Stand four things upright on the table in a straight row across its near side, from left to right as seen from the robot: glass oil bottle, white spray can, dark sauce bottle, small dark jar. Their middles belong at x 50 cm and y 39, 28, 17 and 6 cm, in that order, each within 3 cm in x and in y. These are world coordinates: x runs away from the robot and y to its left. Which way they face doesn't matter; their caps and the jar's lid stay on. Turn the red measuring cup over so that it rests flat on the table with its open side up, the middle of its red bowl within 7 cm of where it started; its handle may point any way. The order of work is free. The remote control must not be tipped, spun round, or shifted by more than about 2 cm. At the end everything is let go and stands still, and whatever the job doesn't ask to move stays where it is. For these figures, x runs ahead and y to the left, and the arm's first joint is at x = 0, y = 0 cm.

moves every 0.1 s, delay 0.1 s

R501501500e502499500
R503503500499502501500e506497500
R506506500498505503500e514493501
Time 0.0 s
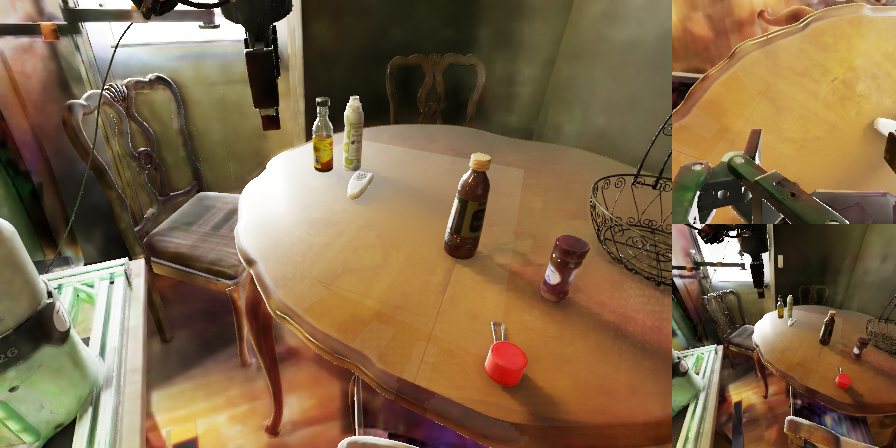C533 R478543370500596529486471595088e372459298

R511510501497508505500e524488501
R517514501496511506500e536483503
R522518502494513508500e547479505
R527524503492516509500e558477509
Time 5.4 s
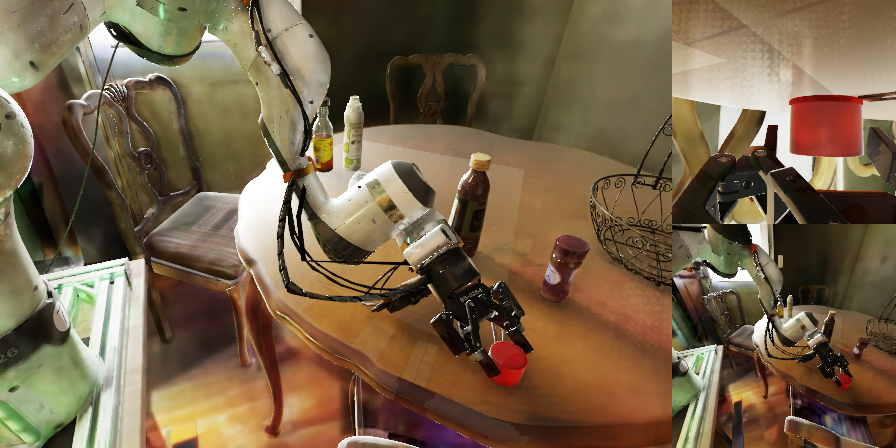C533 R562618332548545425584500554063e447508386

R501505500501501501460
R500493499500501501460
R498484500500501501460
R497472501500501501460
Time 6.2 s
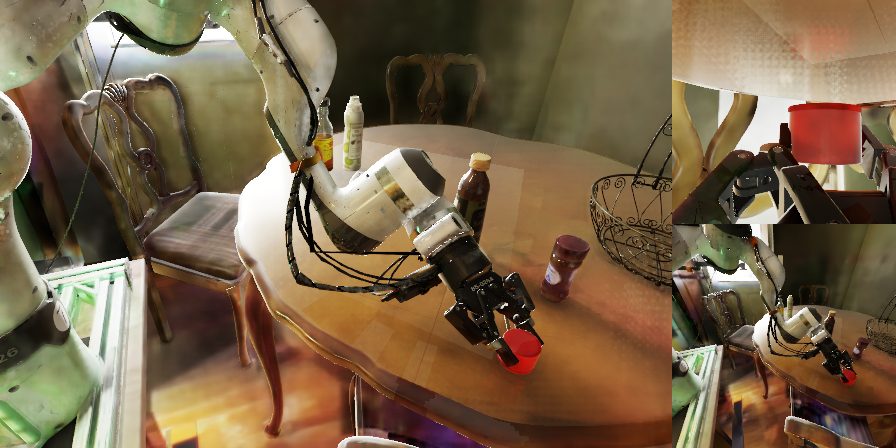C533 R565612333549546426584497553050e448504384

R484478497498501503490
R484486497498501503490
R485489497498500503490
R487490497497500503490
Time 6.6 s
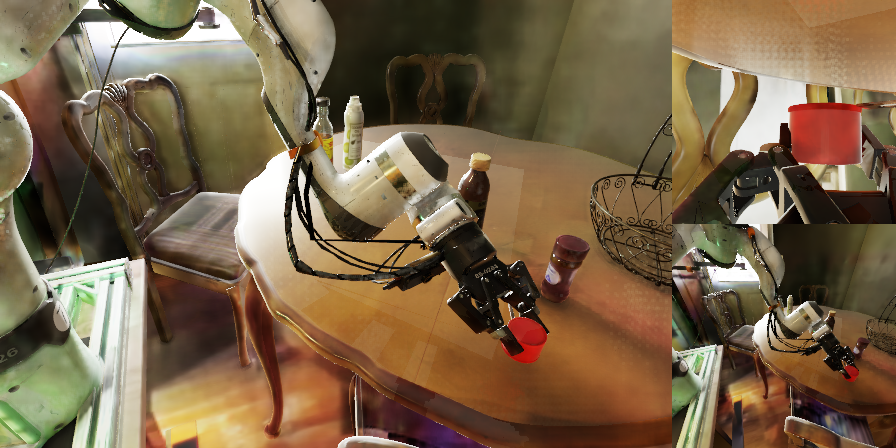C533 R565608333548547426585497553050e447500383

R487489497498500503490
R489490498
R492492499
R496495499
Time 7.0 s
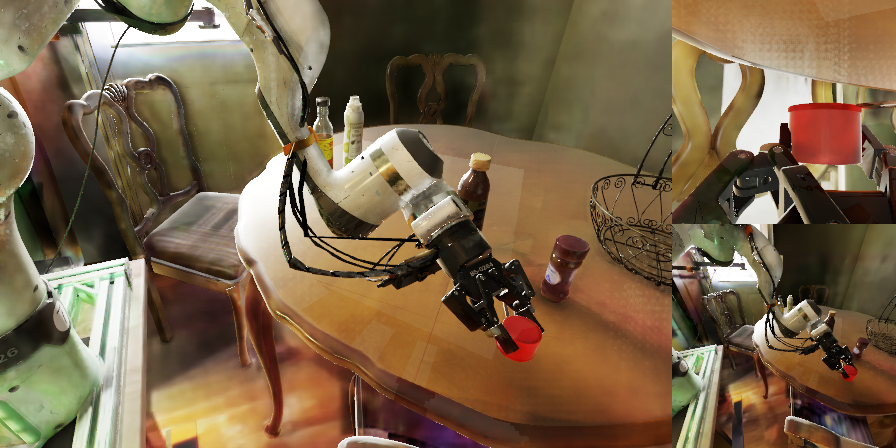C533 R562606333547546425585500553050e445498383

R499498499
hold
R502501500
R503502500
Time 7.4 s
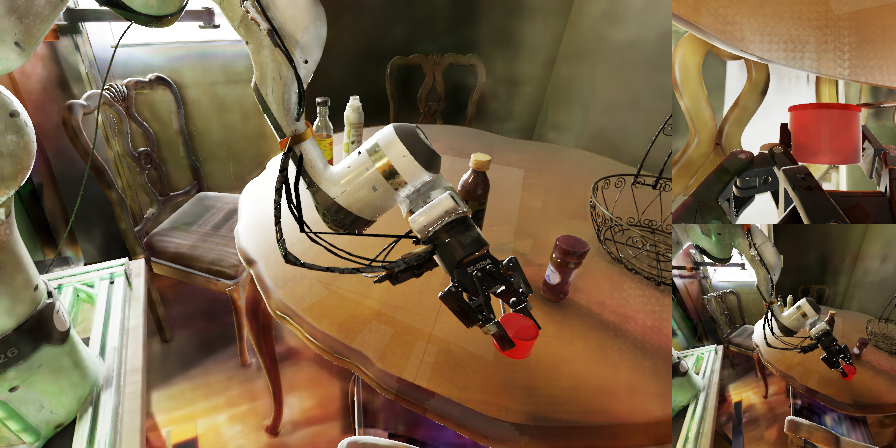C533 R561605332546547425585501553050e444497383

R503502500
R503502500
R503502500
R503502500
R503502500
R503502500
R503502500
R503502500
R503501501
R502501501
R502501501
R501502501
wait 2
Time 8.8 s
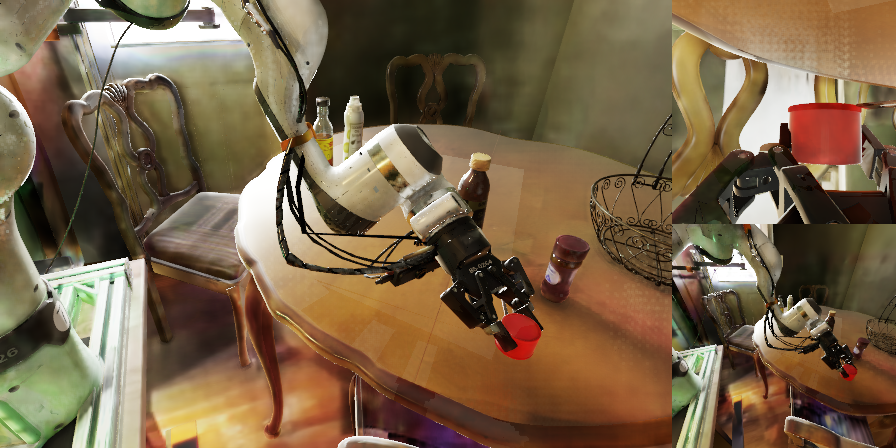C533 R562605332547546425585501553050e445497383

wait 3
R499500501497498504490
R500500500494495508490
R500498500489490516490
R501496498484486522490
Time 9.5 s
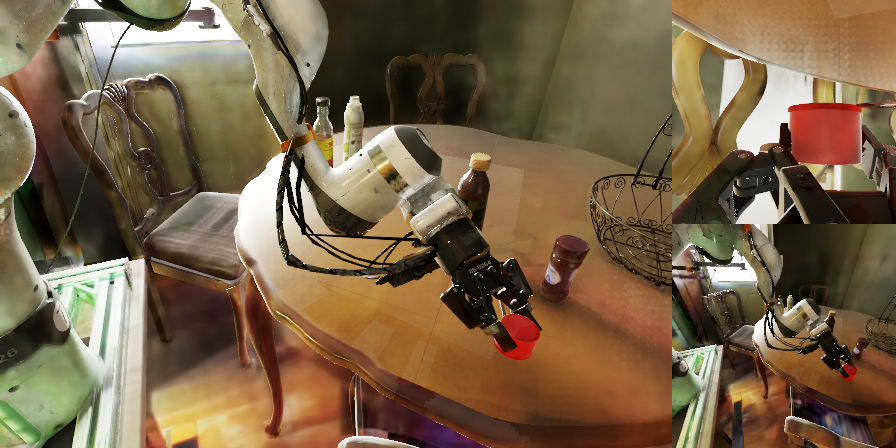C533 R562606333547546425583506555050e445497383

R500494497479482529490
R500493498476480534490
R499491499474478538490
R499490500473476541490
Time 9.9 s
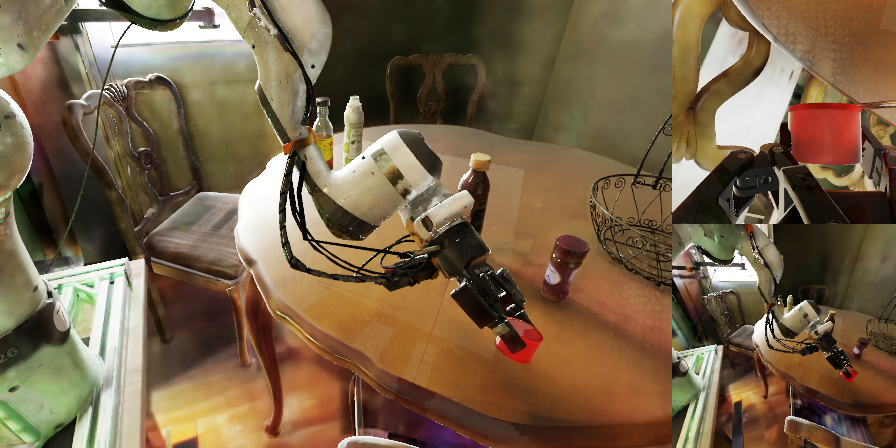C533 R563606332549543424566539565050e447497382

R498489499472476542490
R497490499472476543490
R497492499471476543490
R497493499470477543490
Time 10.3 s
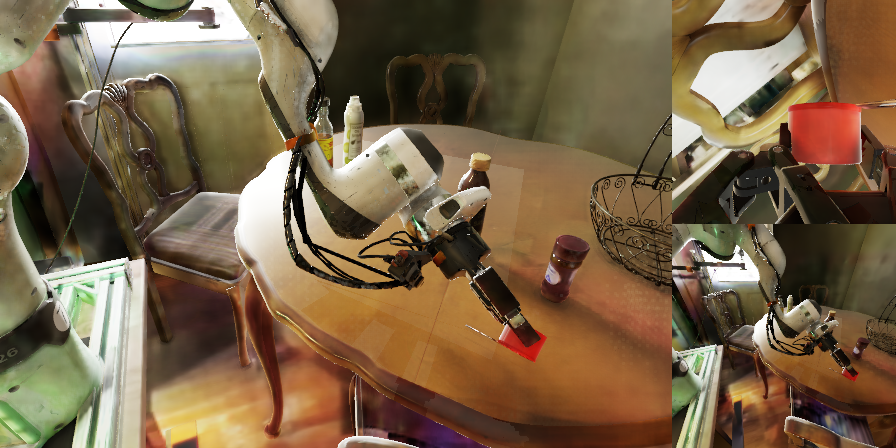C533 R564605332551541424525577559050e449495379

R497494499469477543490
R497495499469477543490
R497495499469477543490
R497495498469477543490
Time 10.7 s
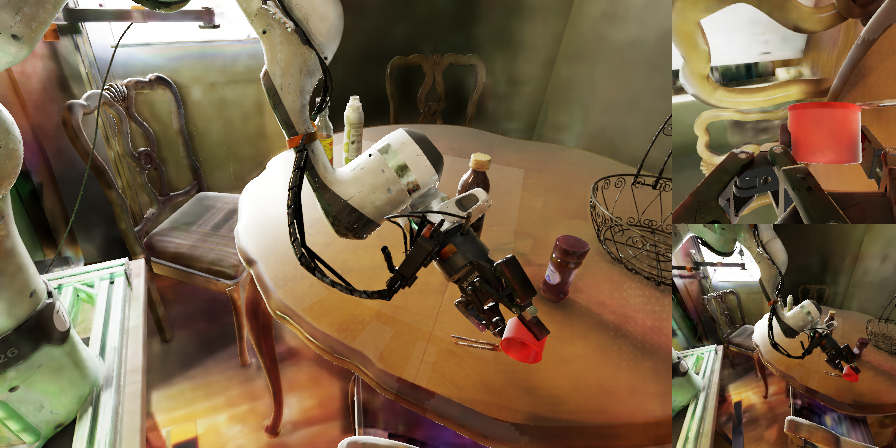C533 R564605331552539424477592531050e451493377

R497498498469477542490
R498501498468478542490
R497505498468479542490
R498508498467479542490
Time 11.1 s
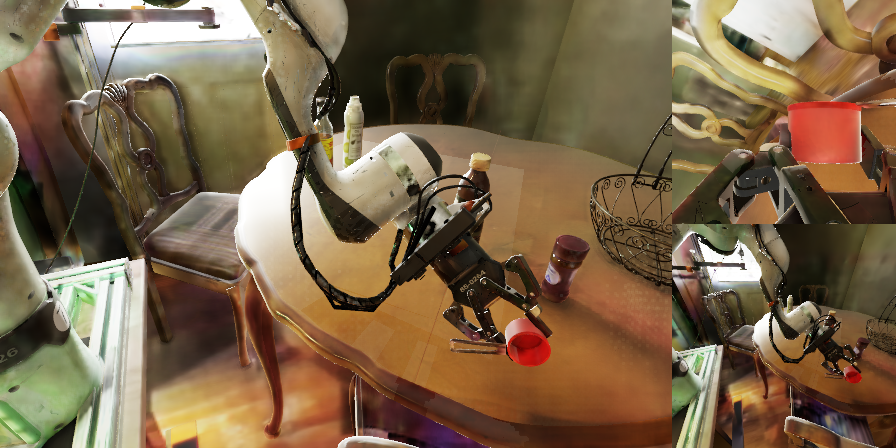C533 R564607331554537424437577493050e453493375

R499509498467479541490
R500510498467479540490
R500510497470482536490
R500510497473484532490
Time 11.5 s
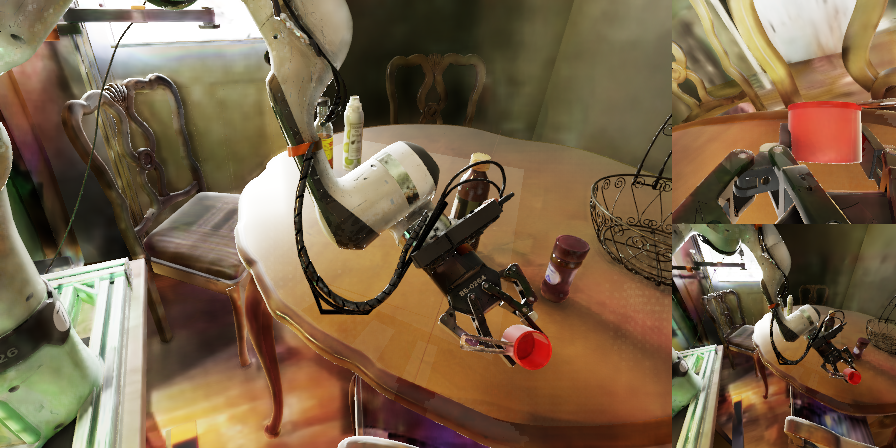C533 R564610331555535424418538458050e455494374

R501514498478487525490
R501517498482489520490
R501520498488493513490
R501522498492496508490
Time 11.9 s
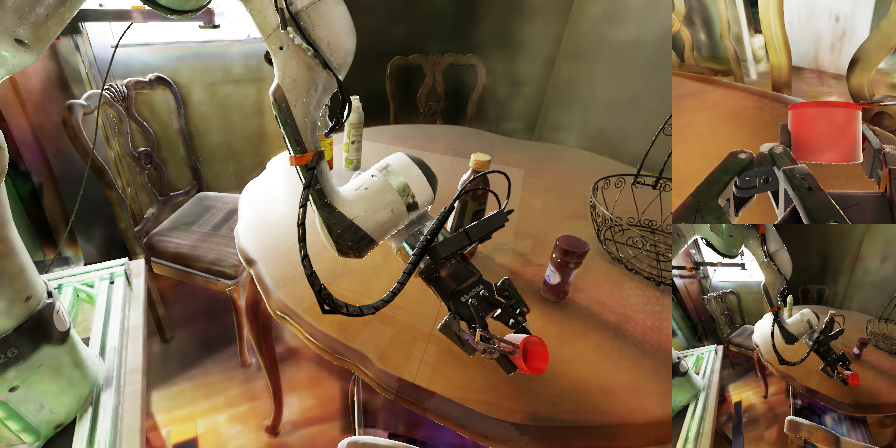C533 R564614330556535425418507443050e457496374

R501516498494497504490
R501509498496498502490
R501503499497499501490
hold
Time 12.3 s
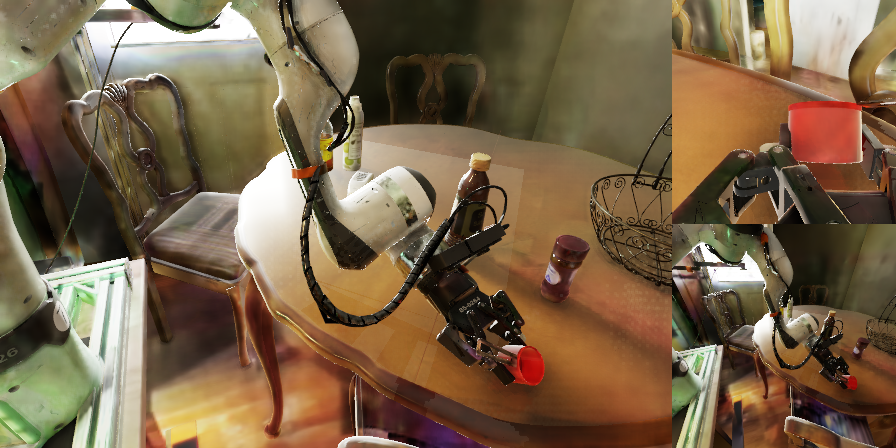C533 R564619330556534425420501441050e459500375

hold
R499499498
R498500498
R498500498
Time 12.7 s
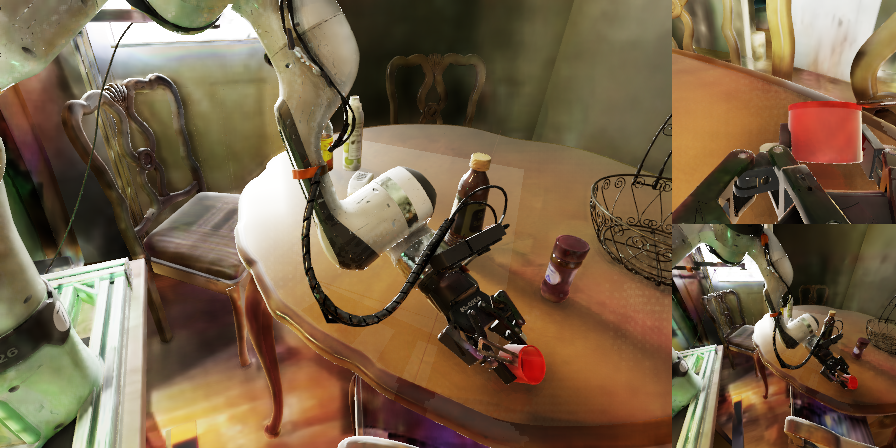C533 R564619330557534425420501440050e459501375

hold
hold
hold
hold
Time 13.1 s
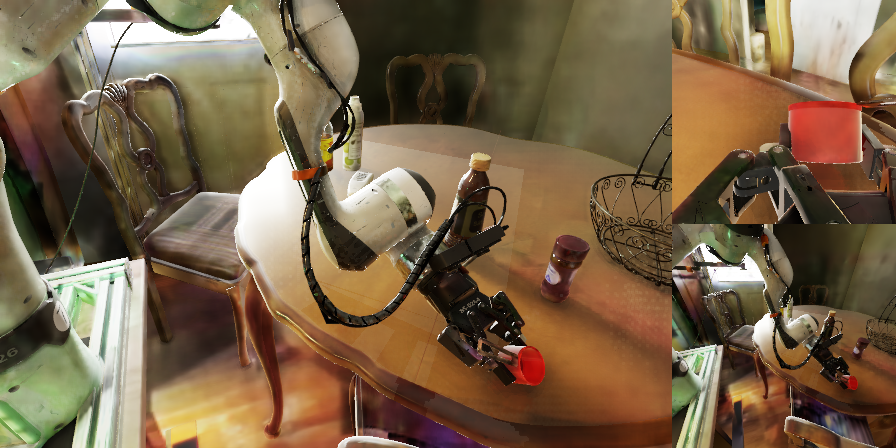C533 R564619330557533424420500440050e459501375

hold
R499499500500500500539
R499498500500500500539
R499498500500500500539
R499498501500500500532
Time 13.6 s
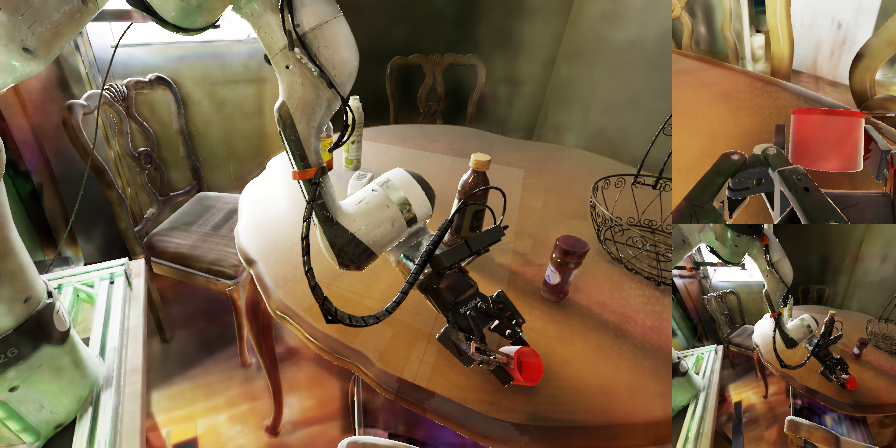C533 R564619330557533424420500440062e459501375

R491494511500500500523
R483490522500500500514
R475484533501500500505
R468479540
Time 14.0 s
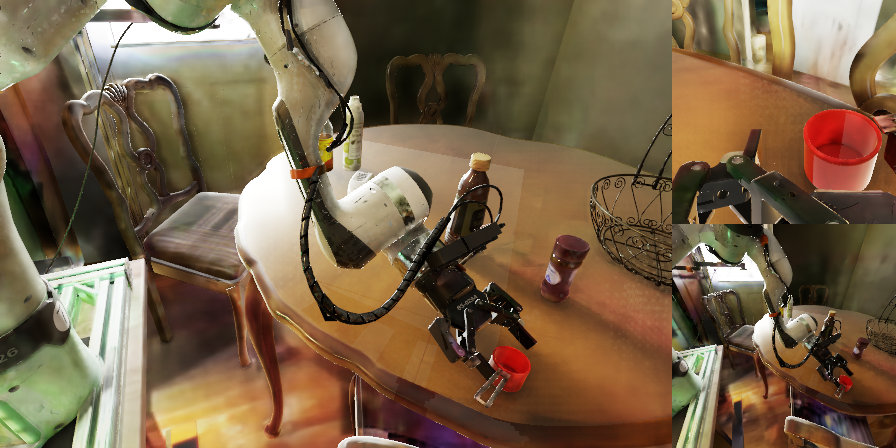C533 R563618333557532425421500439089e458500375

R461476545506503504500
R458475547510506508500
R459476546519509514500
R461476545525512519500
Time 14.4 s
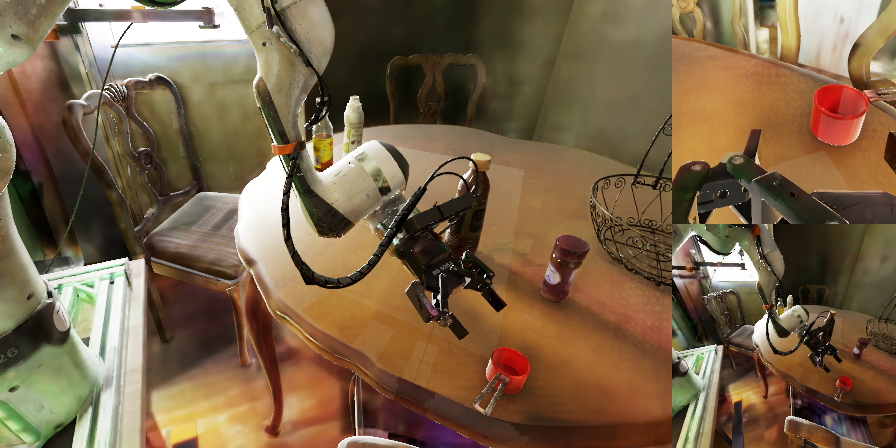C533 R555614347556537426420500440089e452493376

R463476545530513522500
R464477547534513524500
R463479549536513524500
R462481552537512524500
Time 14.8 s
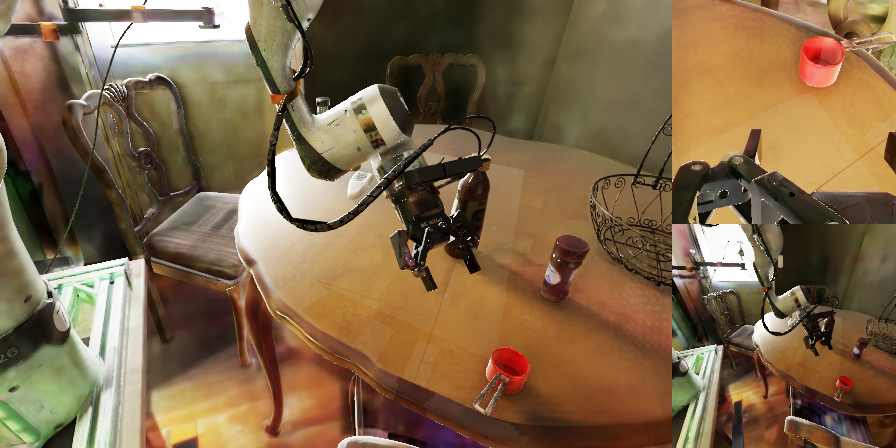C533 R546607362536565433413497451089e450479366

R460483555537512523500
R460485558537512521500
R459486560537512520500
R458486562537512519500
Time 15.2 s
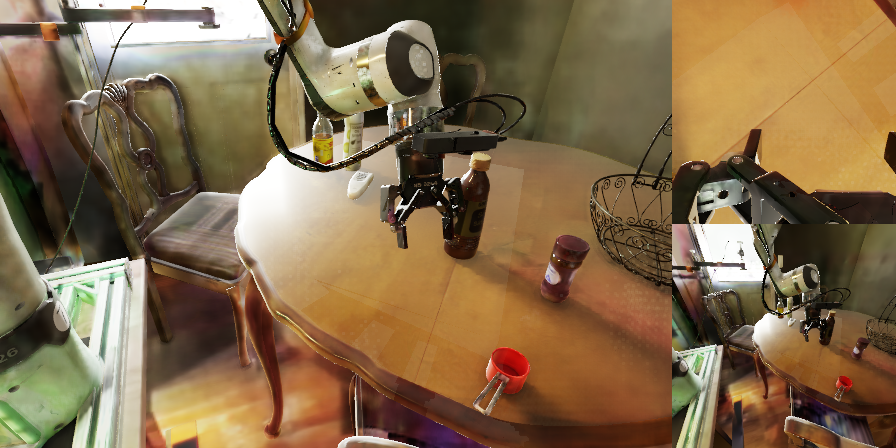C533 R536601379509590458408491461089e450469354

R454487565537512517500
R451487566537512516500
R445490566536512512500
R441492565534512508500
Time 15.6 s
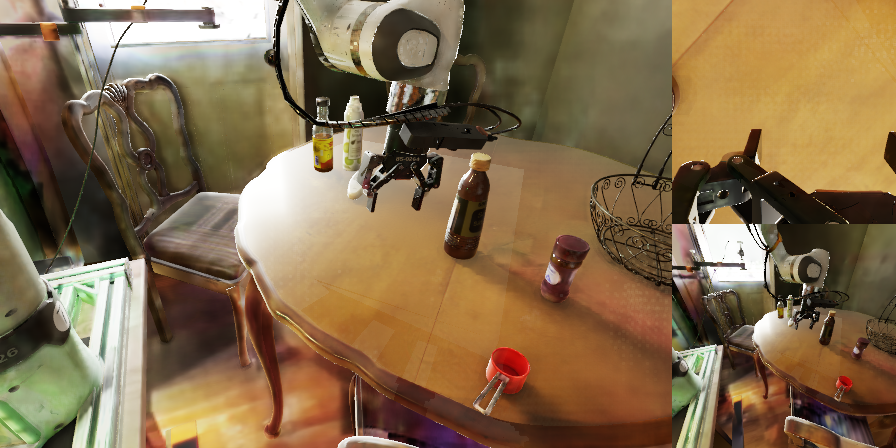C533 R522596399486599493406485468089e449465347

R441495564531512504500
R441497563528512500500
R449498565527513498500
R457499566526513498500
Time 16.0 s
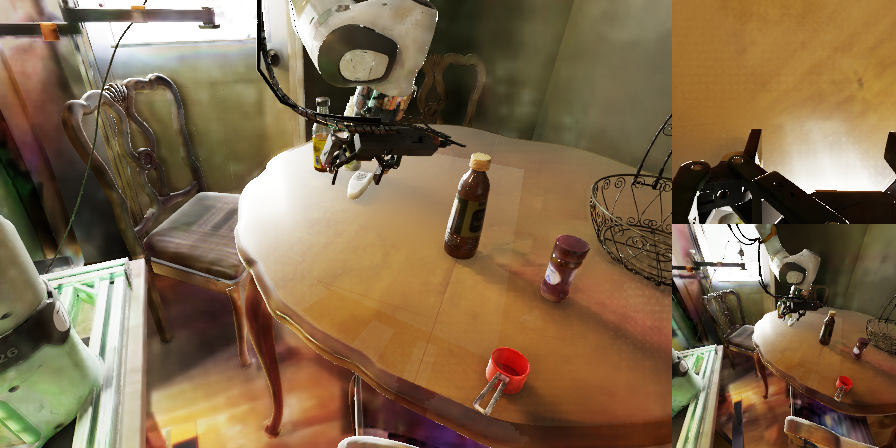C533 R505594423480594528404488473089e445461345

R469500568526514498500
R479501570525514498500
R488505573524514498500
R494509577524514498500
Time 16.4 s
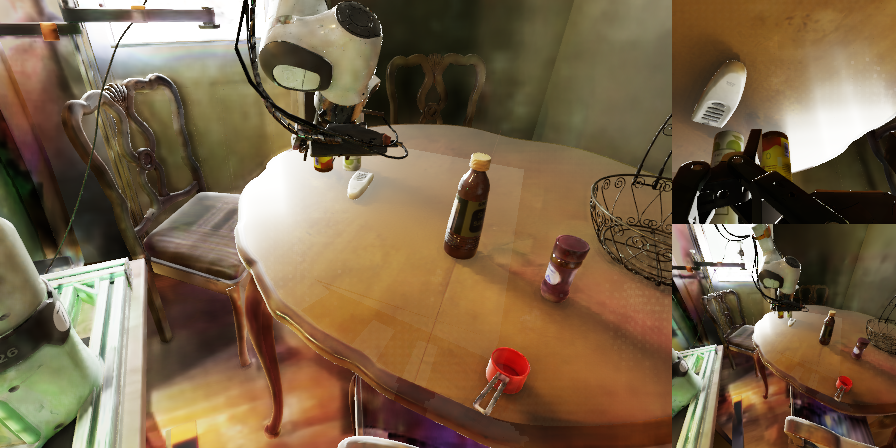C533 R491590447485582556402495481089e444462347

R502511580523513499500
R507514580522513500500
R512516570518512500500
R515519559514511500500
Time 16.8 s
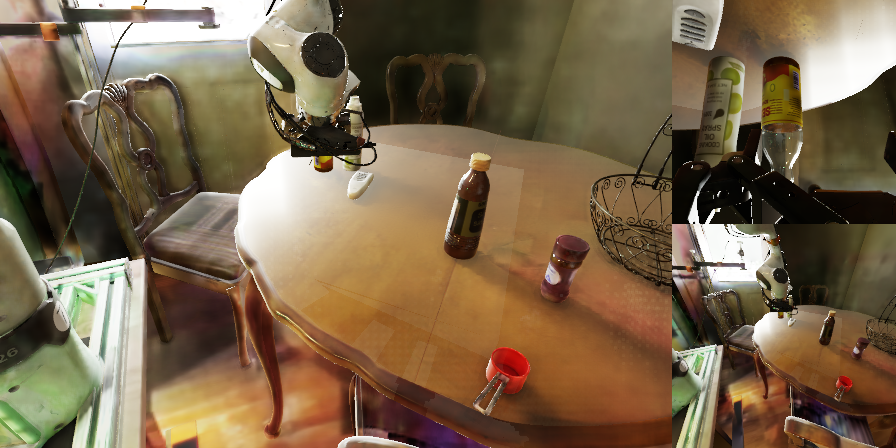C533 R486587471492563577401500490089e451469353

R513521537507509500500
R509521520502506500500
R506519507499504500500
R505517500498503500500
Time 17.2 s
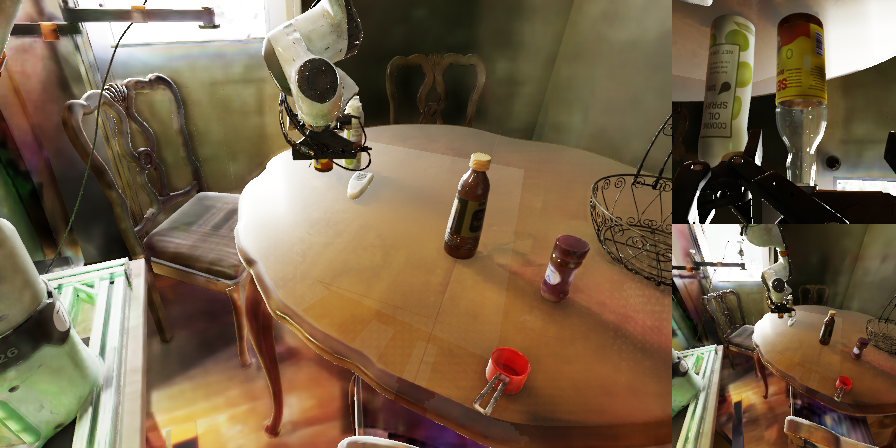C533 R488588483496554584400500496089e457477358

R504516497497503501500
R503517496497503501500
R502516496497503501500
R501512497497502500500
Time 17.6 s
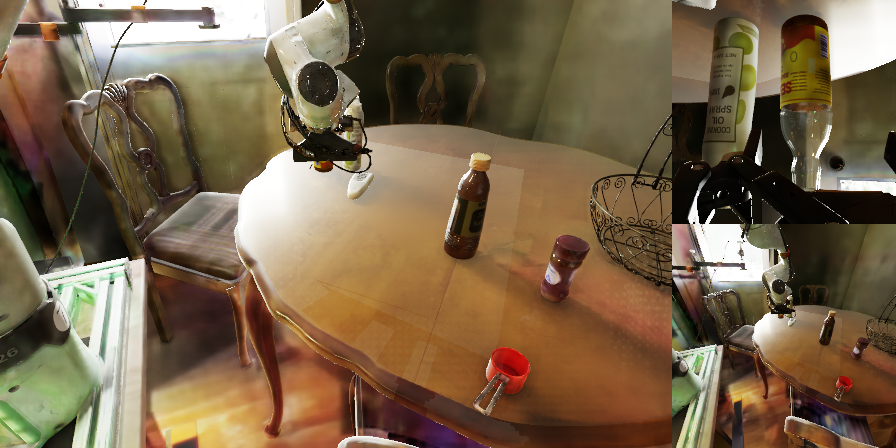C533 R489590483498554584400500497089e457478359

R501507499
R502502499
hold
hold
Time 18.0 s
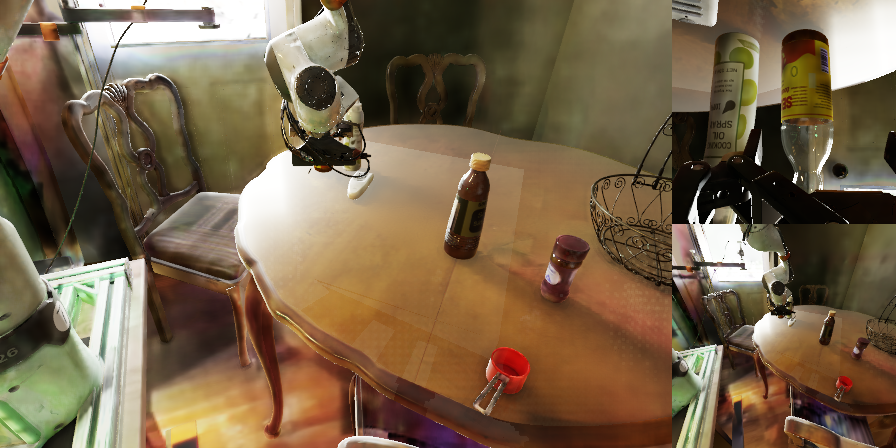C533 R489593483499556583400500498089e457479360

hold
hold
hold
R499506513500501501483
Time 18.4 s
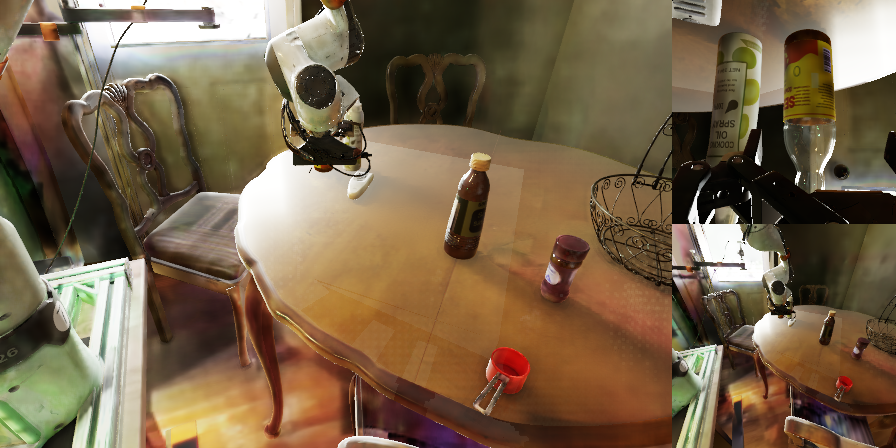C533 R490593483499556583400500499089e457480361

R499512526500502501483
R499519538500502501485
R499526545500502500495e492535540
R501525538e490531535
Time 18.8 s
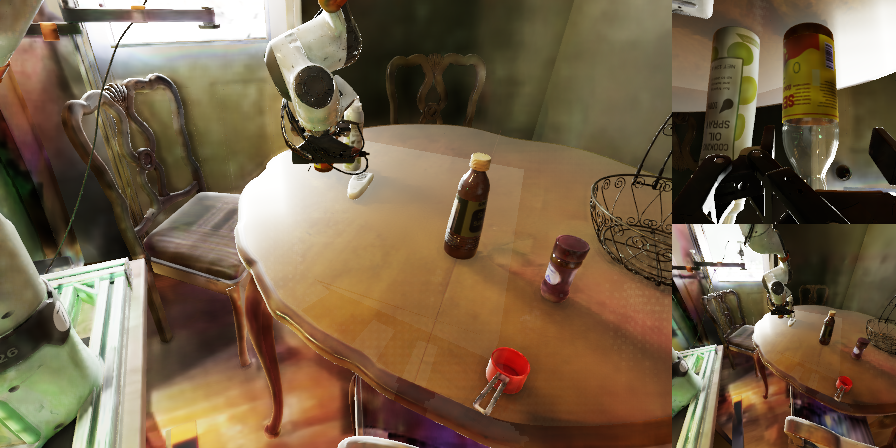C533 R489594489500556583400501499072e456483365

R503525535
R504522533
R507520530
R508520528
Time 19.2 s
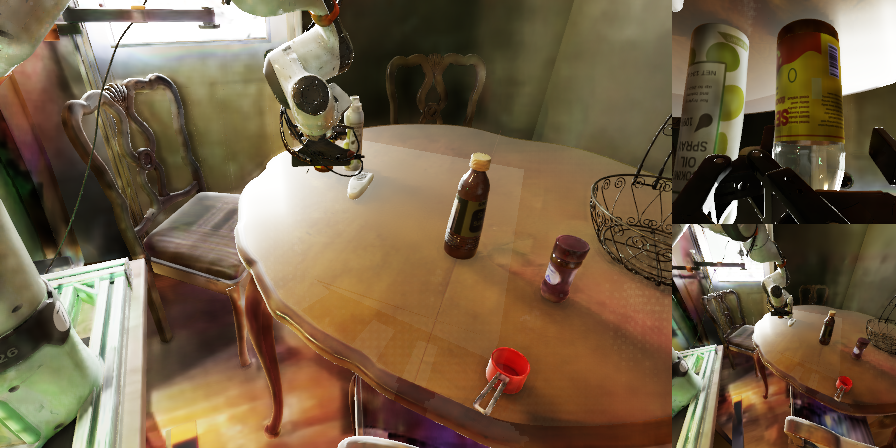C533 R487601499500556583400501500072e453491374

R507516520500501501495e495523517
R506512513500501501495e494515513
R504507507499501501460
R502503505500500502460
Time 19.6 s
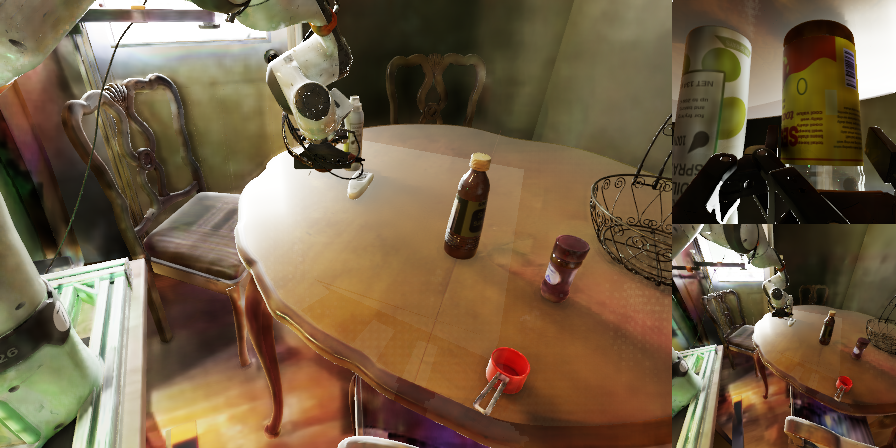C533 R489605504502556583400501501065e452496378

R502502503500500502460
R502503502500500502460
R501503502500500501460
R500503501500500501460
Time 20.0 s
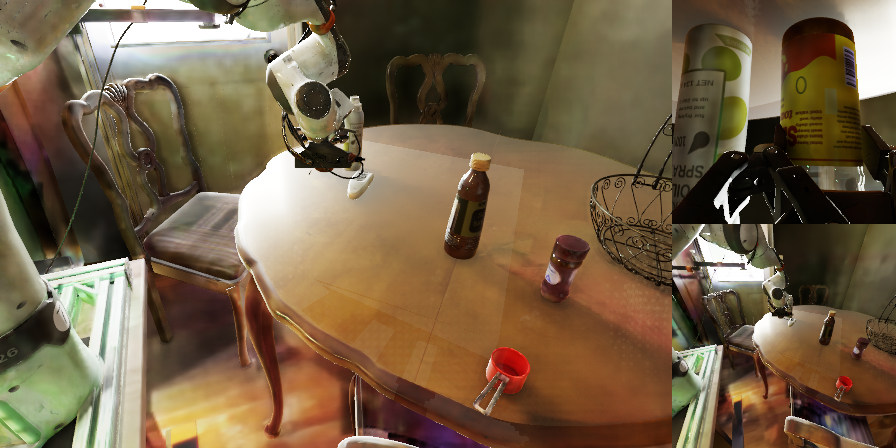C533 R489605505502556583400501502056e452497379

R499490501
R499477500
R498465499
R498454499
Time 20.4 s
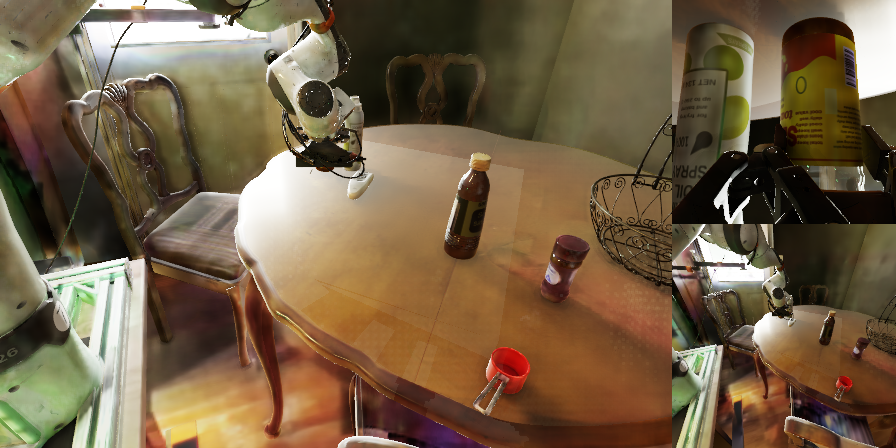C533 R490604505501557582400500501056e451497379

R496458498e489470490
R494468495e490474491
R492480491
R492488489
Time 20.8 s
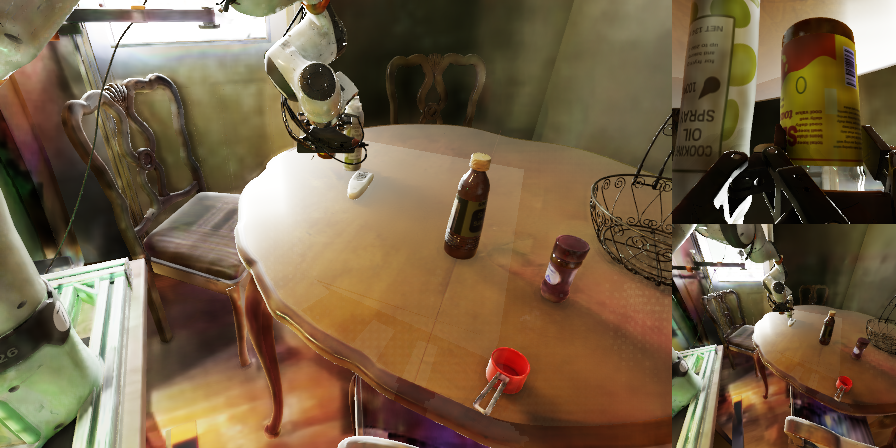C533 R491595507501555583400500502056e450493378

R494491489
R495490490
R496490492
R496492493
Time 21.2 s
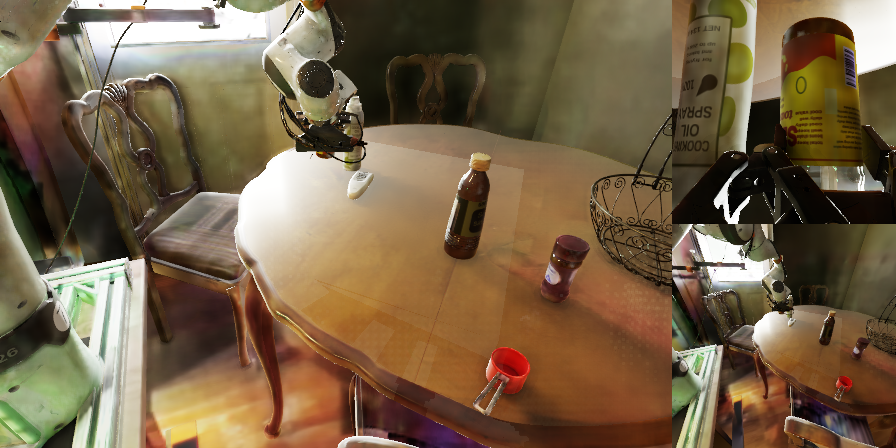C533 R490594506501556583400500502056e449492377

R497496495
R498499497
hold
R501502501
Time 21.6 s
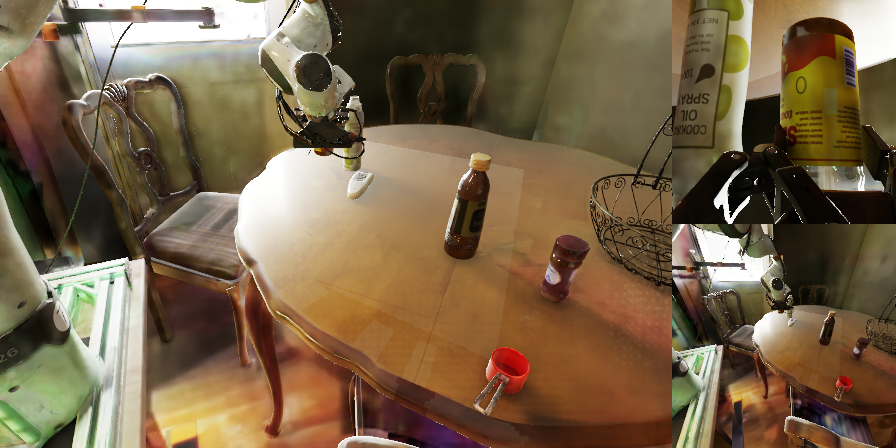C533 R489592504501557582400500501056e448489376

R502502502
R502501503
R502501503
R502501503
R502501503
R501501503
R501501503
R501501503
R501501503
R501501503
R501500503
R500500503
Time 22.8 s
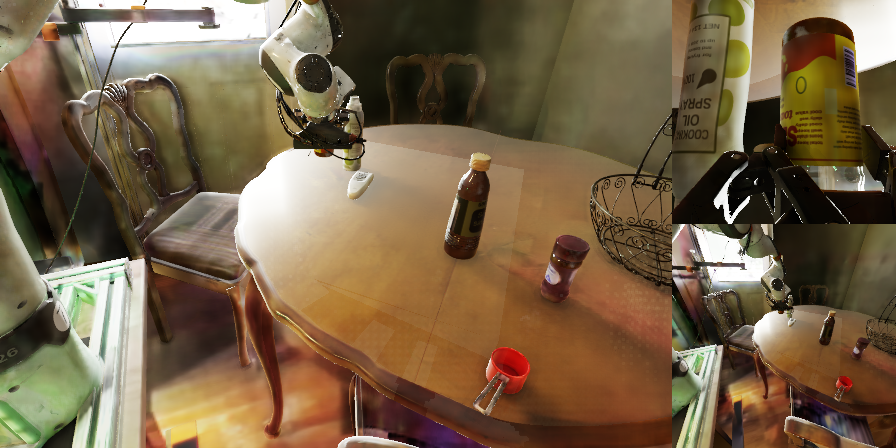C533 R489593504501557582400500501056e449489376

R500499502
hold
hold
hold
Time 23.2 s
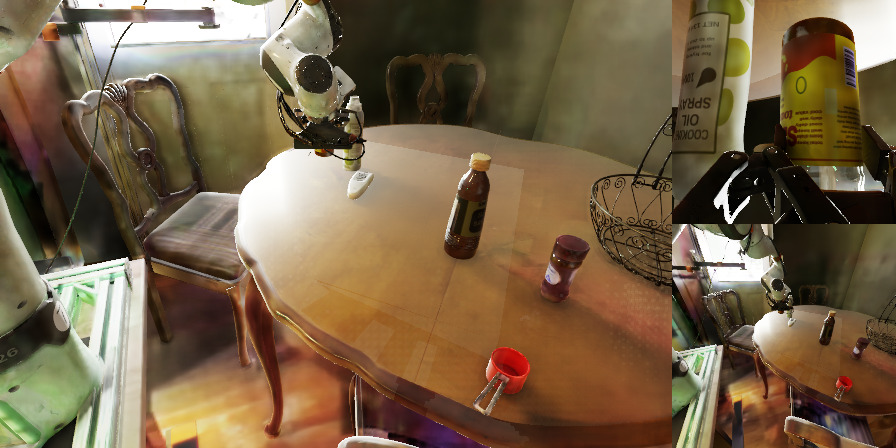C533 R489593505501557582400500502056e449489376

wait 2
R503500486500496499490
R507500472500492499490
R506500457500489499490
R502499445500487500490
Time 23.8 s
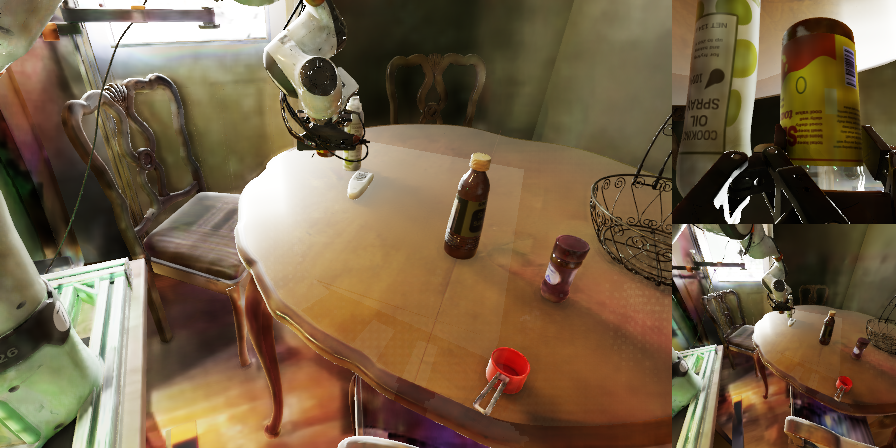C533 R491593503499556583400500499056e450489374

R496496439499485500490
R490494450498488500490
R484493449497488500490
R480493448497487499490
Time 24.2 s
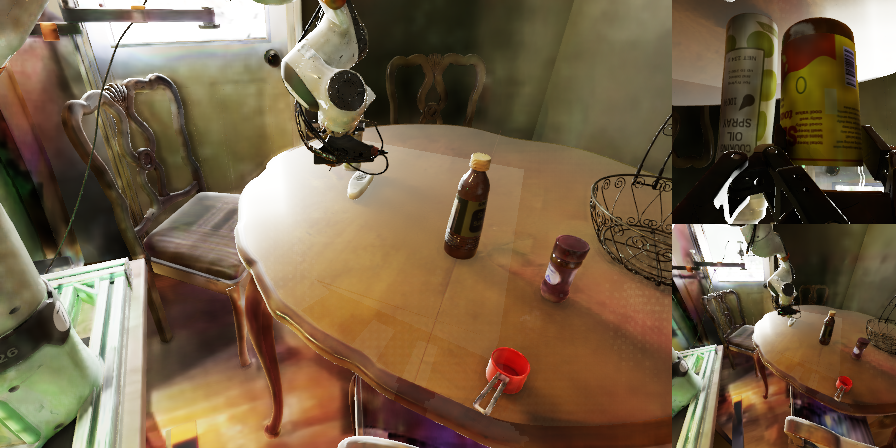C533 R496594491491554584401500489056e455484367

R479494442497485499490
R483495449498488500490
R484495446498488500490
R483496443498487500490
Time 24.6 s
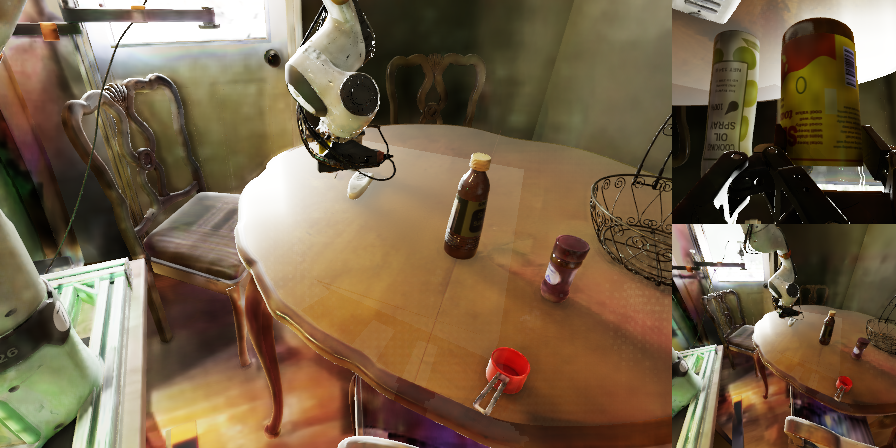C533 R493594480482554582402500479056e455479361

R480496439497486500490
R482495448497488500490e485475481
R482500450497489500490
R481505454498490499490
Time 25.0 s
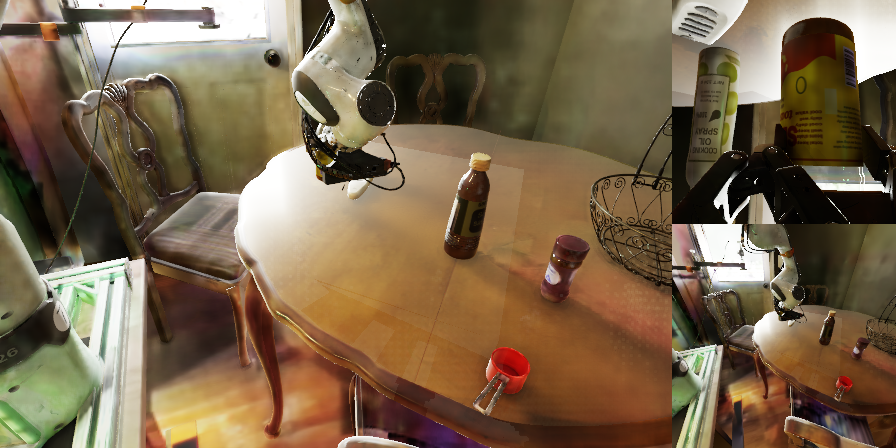C533 R492594467474554580405500468056e456475356

R481508459497490499490
R484512468498493500490
R488513477498495500490
R490514483498496500490
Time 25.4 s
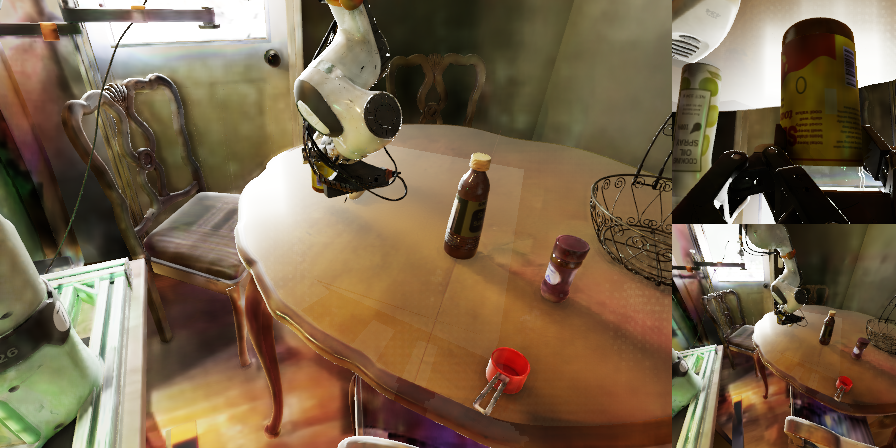C533 R489598460469555578407501462056e455474355

R491512487498497501490
R493512489498497501490
R494511490
R495511491
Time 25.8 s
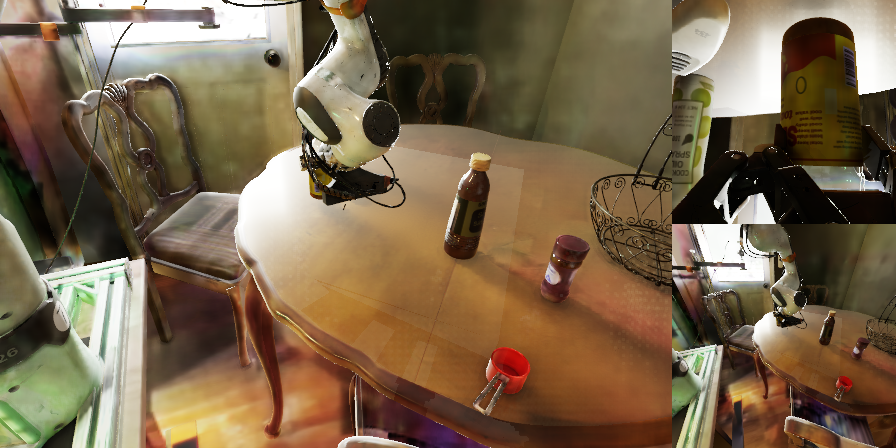C533 R488601458468555577408501461056e456475355

R497511492
R498511493
R499511494
R499508495
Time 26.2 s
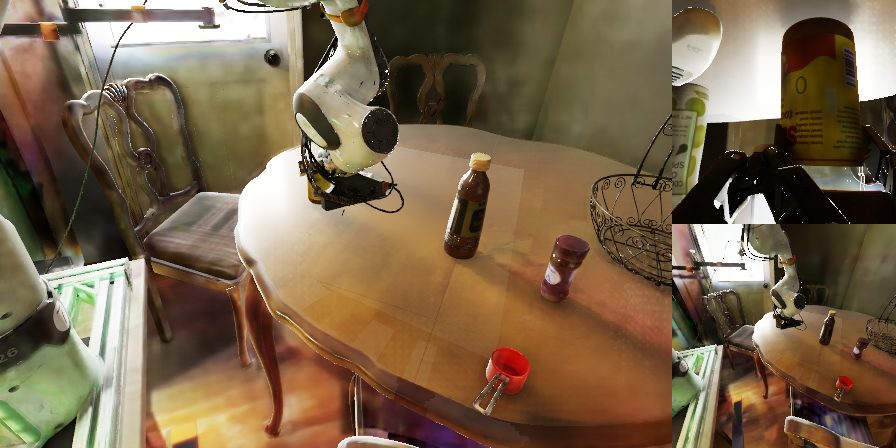C533 R487604457467556576408500460056e457476356

R500505495
R500504495
R499504494
R499504494
R499504494
R499504495
